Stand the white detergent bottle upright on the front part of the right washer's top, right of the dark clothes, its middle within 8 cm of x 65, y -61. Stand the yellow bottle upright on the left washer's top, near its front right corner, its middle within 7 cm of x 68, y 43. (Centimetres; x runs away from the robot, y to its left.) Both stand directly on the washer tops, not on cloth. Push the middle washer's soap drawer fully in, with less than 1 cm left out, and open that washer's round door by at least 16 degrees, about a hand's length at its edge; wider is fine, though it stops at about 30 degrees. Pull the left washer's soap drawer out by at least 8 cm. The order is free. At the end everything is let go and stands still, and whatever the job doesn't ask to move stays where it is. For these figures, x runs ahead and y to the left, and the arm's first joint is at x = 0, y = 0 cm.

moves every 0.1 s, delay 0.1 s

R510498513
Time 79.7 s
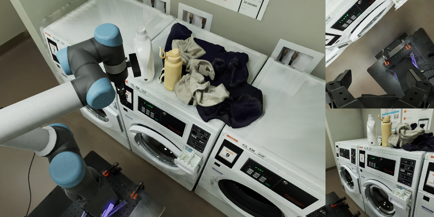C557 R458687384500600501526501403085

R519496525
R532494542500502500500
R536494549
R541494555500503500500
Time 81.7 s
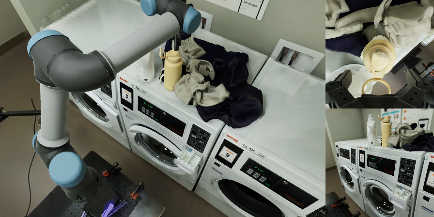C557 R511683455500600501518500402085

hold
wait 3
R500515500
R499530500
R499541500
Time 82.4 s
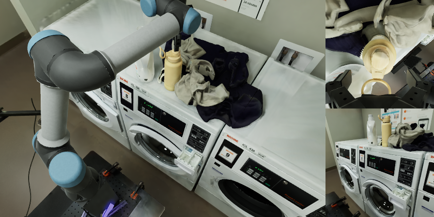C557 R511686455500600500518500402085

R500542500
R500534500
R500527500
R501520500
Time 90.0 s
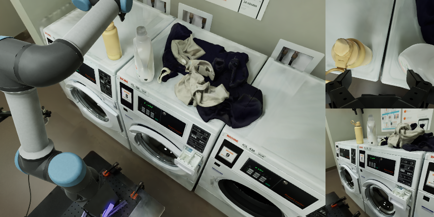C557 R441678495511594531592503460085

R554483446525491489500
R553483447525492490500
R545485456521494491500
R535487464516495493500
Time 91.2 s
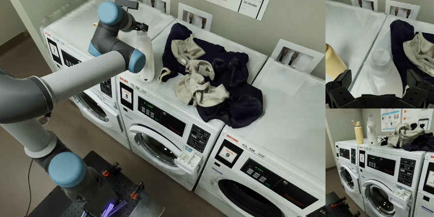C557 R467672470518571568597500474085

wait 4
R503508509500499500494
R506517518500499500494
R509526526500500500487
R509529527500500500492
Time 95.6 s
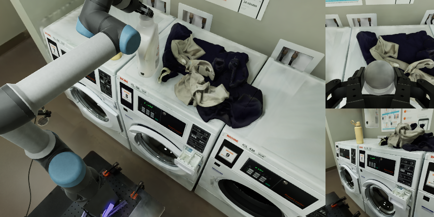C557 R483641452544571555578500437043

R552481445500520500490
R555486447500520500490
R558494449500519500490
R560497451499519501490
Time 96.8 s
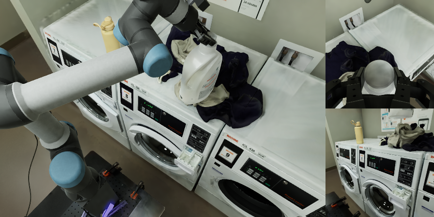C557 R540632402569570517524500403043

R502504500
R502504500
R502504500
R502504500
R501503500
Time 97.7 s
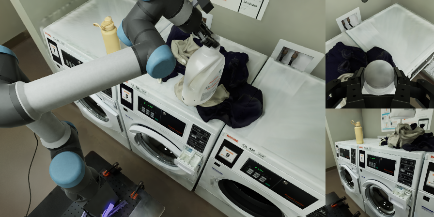C557 R541633402569571516523500403043

hold
R514501491
R529501481500501500490
R547501468500502500490
R555501463500503500490
R561501460
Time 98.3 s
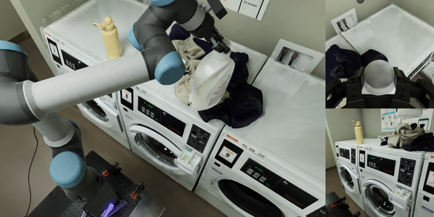C557 R552634394569571515522500402043

R561501460500502499490
R562502461500502499490
R562504462500503499490
R564509467
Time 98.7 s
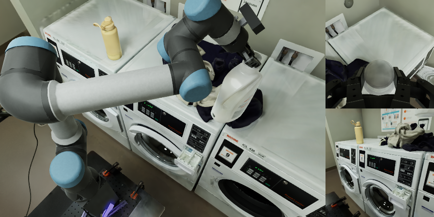C557 R575635380569571513518500402043

R564514471500502500490
R565522479500502500490
R564527484500503500490
R562536493500503499490
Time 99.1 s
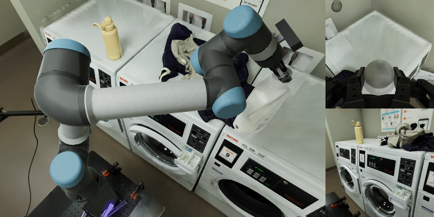C557 R598641370569571511515500401043

R560539497
R558543503500502499490
R557543505500502500490
R556546507500503500490
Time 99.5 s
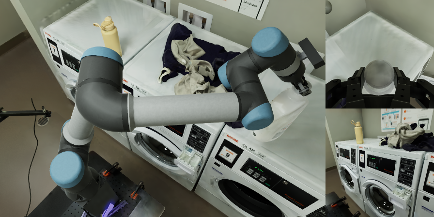C557 R619656369570571508512500401043

R555546507
R537548506
R520549504500501499490
R505539503
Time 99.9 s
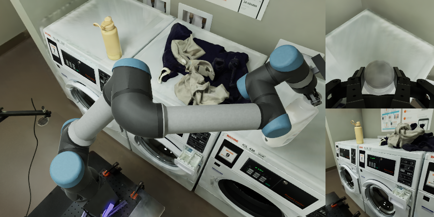C557 R636673371570571507510500400043

R502527502
R500517502
R499516502
R500510502
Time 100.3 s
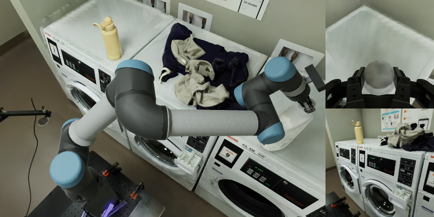C557 R637683371570571506509500400043

R500505502
R500501502501499500527
R500501502501499500527
R500500502500500500540
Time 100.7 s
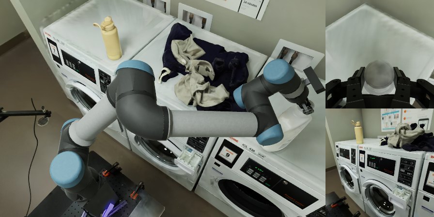C557 R637685371570571507509500400047

R499500501500500500534
R499501501500500500522
R499502501500499501511
R500500500
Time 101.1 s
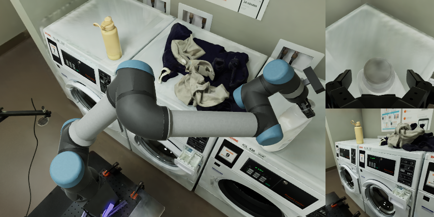C557 R637685371570571507509500400085

hold
hold
hold
R487488499
R474476497
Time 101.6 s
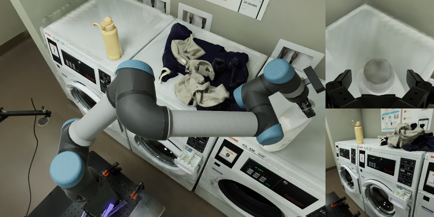C557 R637684371570571507510500400085

R451474492500499500495
R439481489500497499495
R434506484500494499484
R438524482500492499489
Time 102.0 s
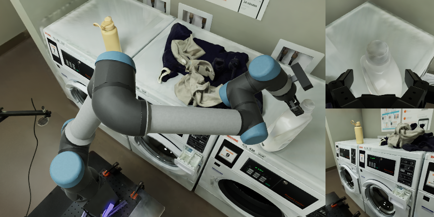C557 R620678369570571508512500401080

R441540479500491500479
R441540479500491500489
R442541480500492500479
R443542481500492499489
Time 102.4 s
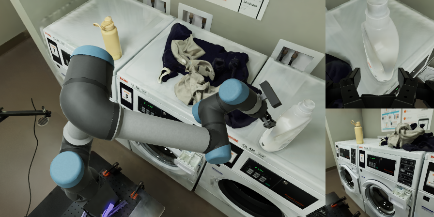C557 R598692362568571516523500403058

R445546483500492499479
R447548484500491499489
R450552486500491500482
R452554488500491500492
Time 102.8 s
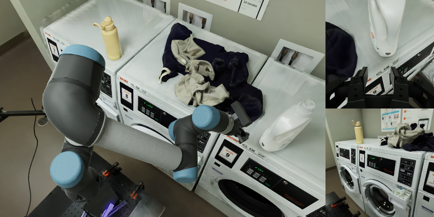C557 R578710356567571523533500406037

R455558490500491500489
R458561492500491500495
R461565494500491500492
R464566496500491500500
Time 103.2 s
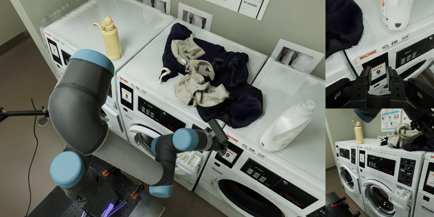C557 R562731352564571531543500410025

R466568498500492500493
R468570499500492500500
R469571500500492500493
R469571500500491500495
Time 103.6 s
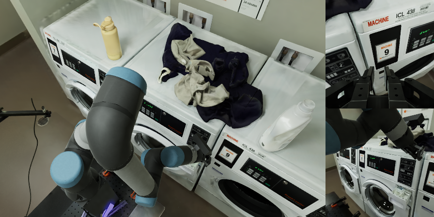C557 R550756352560570537553500415018

R468570500500491501492
R468570499500491501500
R468570499500492501493
R468570499500492500500
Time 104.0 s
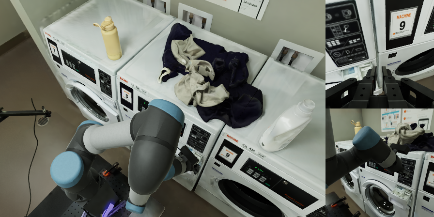C557 R539781352556571544562500421009

R468570500500492500493
R469569500500491500500
R475557500500493500494
R480544500500494500500
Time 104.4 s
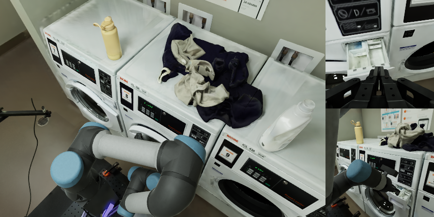C557 R527806352551571549570500428002

R490523499
R496510499
hold
hold
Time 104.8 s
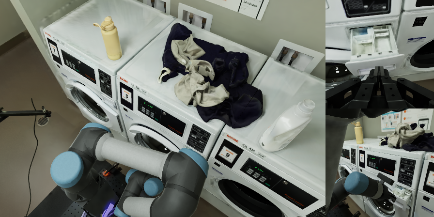C557 R524814352549571551573500431001

hold
R501517501
R502533502
R503543505
R504541507
R509526514
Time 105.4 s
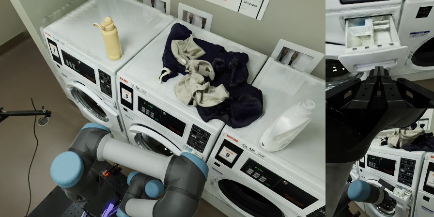C557 R525825352549571551572500431001

R512513520
R516501526
R518500527
R521498529
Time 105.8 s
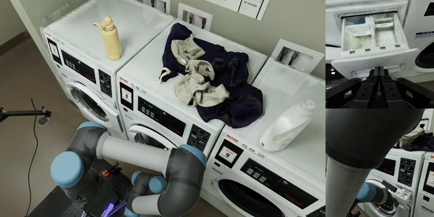C557 R529830360549571551572500431001

R522498530
R522497530
R521497529
R516497522
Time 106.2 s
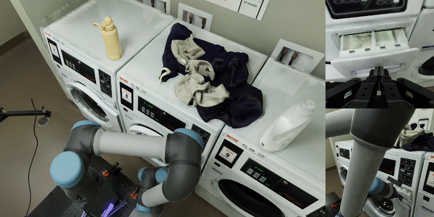C557 R536830370549571551572500431001

R512498516
R509498511
R508498511
R506497507
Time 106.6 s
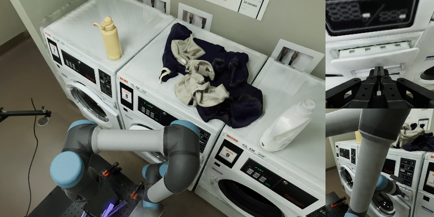C557 R540829376549571551572500431001

R503498503
R502498501
R501498501
R501498501
R501498500
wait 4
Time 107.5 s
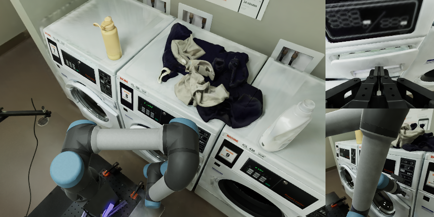C557 R541829377549571551573500431001

R483497499
R465495497
R442493501497495498514
R433494507494489496500
R434497519488479492516
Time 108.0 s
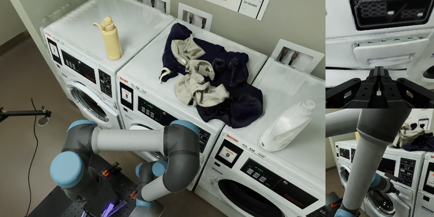C557 R528826377548571551575497434007

R441501528485473490505
R447503534482469489514
R448503534483469490512
R449503533482468489523
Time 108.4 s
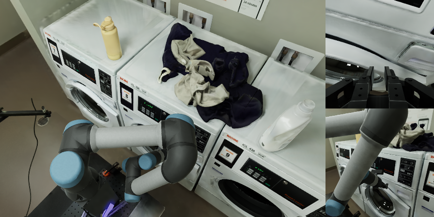C557 R508826387540575552590477464024

R451502533483468489513
R451502533482469488523
R452501533483469489512
R451501532482469488522
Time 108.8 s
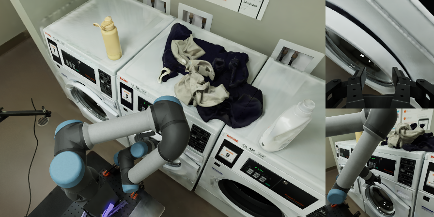C557 R490826399531581549592461508047

R452501532483469489512
R450503534483469488525
R449504536483469489514
R447511540484472490520
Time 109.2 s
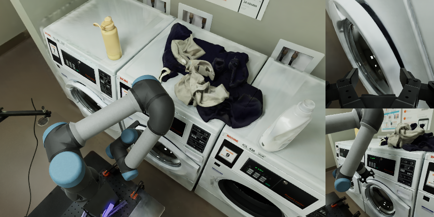C557 R472827411525587542574455550071

R447518542487477491509
R448529544492486494507
R451534543496492497500
R457544539498498500500
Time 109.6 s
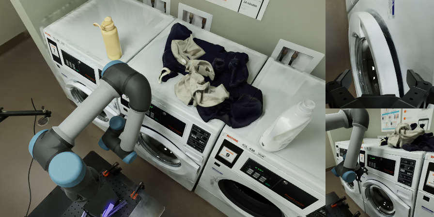C557 R453834426524590536553457573085

R461549535
R474549522
R485543511
R496527501
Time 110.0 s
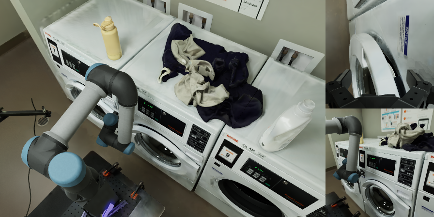C557 R442849438524590535552457574085

R497514499
R498504497
R499503497
R499503497
R499503497
R499503497
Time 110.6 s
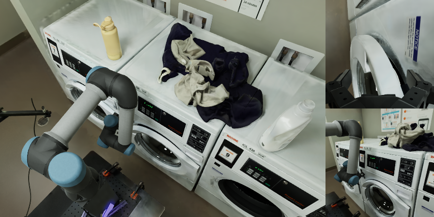C557 R441854439524591535552458574085

R500502498
hold
hold
hold
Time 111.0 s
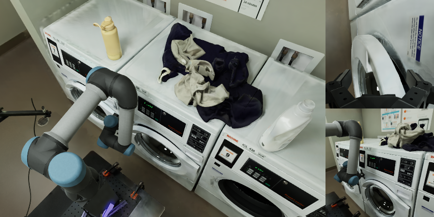C557 R441854438524591535552458574085

R503509503
R505519505
R505523506
R504521503
R502518502
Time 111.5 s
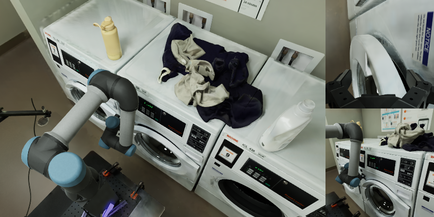C557 R442860440524591535552458574085

R501517500
R500516500
R500515500
R499515498
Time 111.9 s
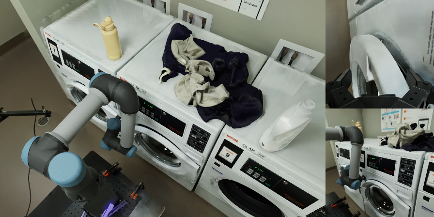C557 R443866440524591535552458574085

R498514496499499500500
R494510490498498501500
R491506485497497502500
R486501476496497503500
